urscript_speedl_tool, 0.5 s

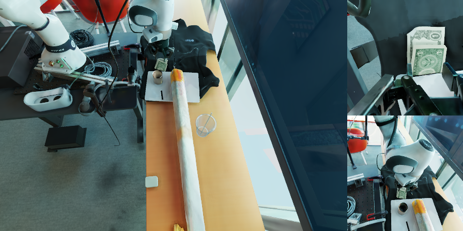R -74 667 700, -11 99 9, 97 13 -22, 47. Camera 763, 0 89 45, 100 0 0

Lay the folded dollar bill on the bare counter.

speedl(in_tool([0.001, 0.000, 0.004, 0.00, -0.01, 0.01]), a=5)
rq_move(122)
